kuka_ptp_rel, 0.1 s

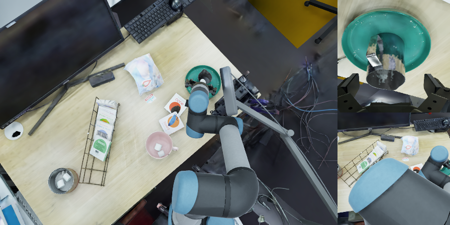R joints -233 -72 121 -173 -96 190, 451 -421 119, 25 -50 -83, 91 42 2, 85. Camera 284 3 1372, 14 -17 -98, -74 -67 1

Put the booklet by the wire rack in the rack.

PTP_REL {A1 0.26, A2 -0.21, A3 0.01, A4 0.48, A5 -0.19, A6 0.58}
GRIP(81.0)
